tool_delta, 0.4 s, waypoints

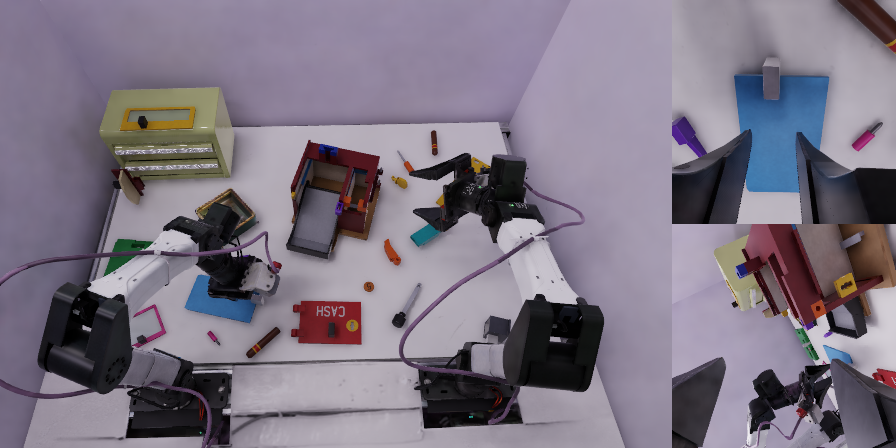R 187 735 517, -60 49 63, 20 85 -48, 87. L -210 893 353, 38 92 -8, -21 0 -98, 37. Camera 958, 1 86 51, 100 -1 0

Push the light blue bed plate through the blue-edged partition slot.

R500500500500500500500 L499498544501499500501
